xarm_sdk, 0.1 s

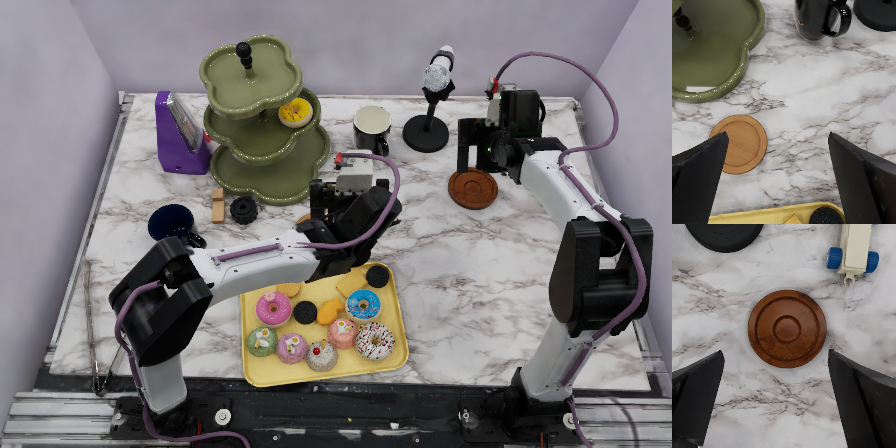R 477 -275 134, 71 4 -70, 6 -100 0, 86. L 361 -2 151, 92 3 -38, 3 -100 0, 83. Camera -165 16 955, 51 0 -86, 1 -100 0
right.set_servo_cartesian([477.4, -274.6, 133.6, 179.9, -45.3, 3.3])
right.set_gripper_position(850)
left.set_servo_cartesian([361.0, -2.0, 151.2, 179.9, -67.5, 1.9])
left.set_gripper_position(822)

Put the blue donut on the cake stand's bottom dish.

right.set_servo_cartesian([477.5, -274.6, 133.9, 179.9, -45.3, 3.2])
left.set_servo_cartesian([326.7, -12.1, 128.2, 180.5, -62.3, -7.0])
left.set_gripper_position(835)
